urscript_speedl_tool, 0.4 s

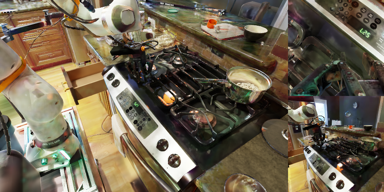R -8 475 622, 18 95 -26, -89 27 37, 35. Camera 802, 0 68 73, 100 0 0

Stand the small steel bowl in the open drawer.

speedl(in_tool([0.099, -0.248, 0.062, -0.13, 0.07, 0.22]), a=5)
rq_move(154)
